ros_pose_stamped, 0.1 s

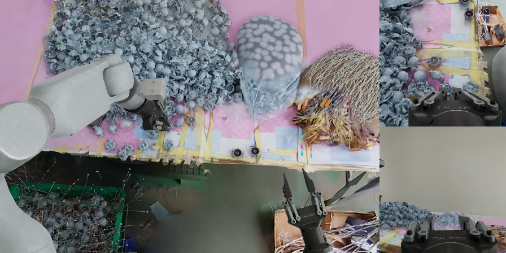R 419 -198 90, 93 31 17, 31 -95 5, 47. L 546 125 28, -1 -37 -93, -100 0 1, 13. Camera 121 38 1156, 36 2 -93, 6 -100 0
right_pose: {position: {x: 0.4191, y: -0.1975, z: 0.0897}, orientation: {x: -0.634, y: -0.119, z: -0.757, w: 0.106}}
right_gripper: {position: 0.0469}
left_pose: {position: {x: 0.5460, y: 0.1247, z: 0.0275}, orientation: {x: 0.694, y: -0.695, z: 0.131, w: 0.135}}
left_gripper: {position: 0.0133}

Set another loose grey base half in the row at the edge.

right_pose: {position: {x: 0.4193, y: -0.1977, z: 0.0899}, orientation: {x: -0.633, y: -0.118, z: -0.757, w: 0.106}}
right_gripper: {position: 0.0483}
left_pose: {position: {x: 0.5482, y: 0.1227, z: 0.0271}, orientation: {x: 0.694, y: -0.694, z: 0.134, w: 0.134}}
left_gripper: {position: 0.0120}
